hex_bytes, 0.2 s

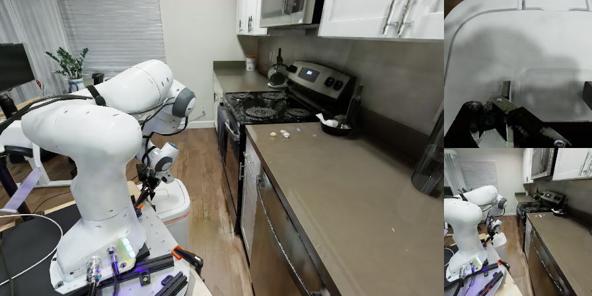R -418 779 870, -52 82 -24, -41 0 91, 78. Camera 458, 0 47 88, 100 0 0

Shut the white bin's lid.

8008008008008008001B2
